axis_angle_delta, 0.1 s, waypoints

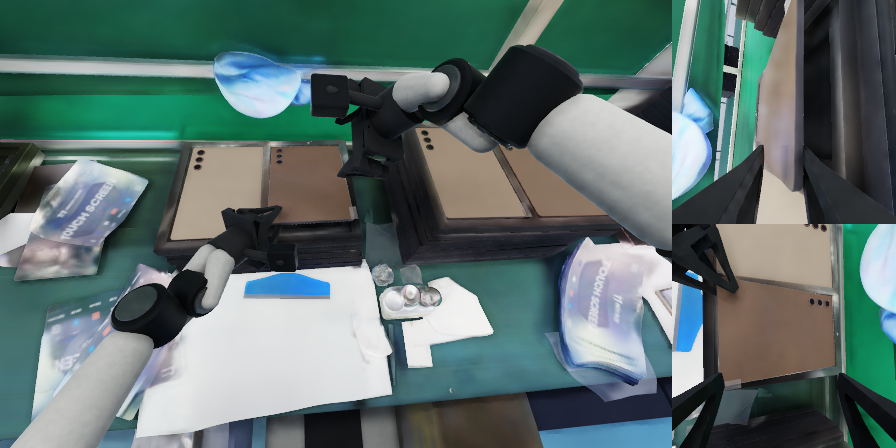R 595 18 309, 25 49 -83, 96 1 29, 89. L 545 135 172, 73 -57 -38, -49 -6 -87, 29. Camera 291 76 624, 46 -10 -88, -6 -99 9

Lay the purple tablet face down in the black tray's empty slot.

right position: 0.0 0.0 0.0; rotation: 0.09 0.92 -0.37 0.1
left position: -3.0 0.1 -0.9; rotation: -0.32 -0.64 0.70 0.5; gripper: 3.0
